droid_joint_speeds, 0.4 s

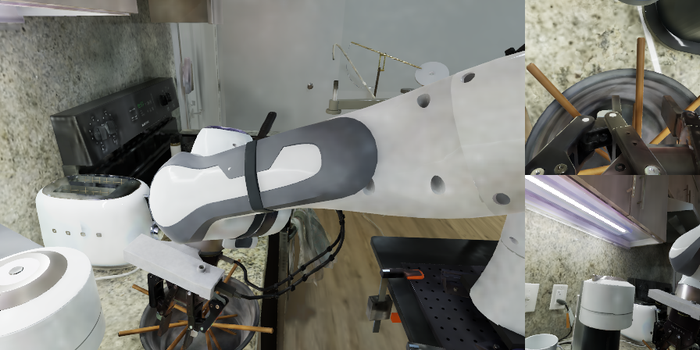R joints 71 64 -69 -117 96 120 59, 623 120 34, 26 25 -93, 93 -32 17, 44. Camera 462 489 491, 4 -91 -41, -100 -5 0

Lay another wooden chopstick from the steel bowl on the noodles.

[-0.04, 0.03, 0.06, 0.04, 0.04, 0.03, -0.02, 0.51]
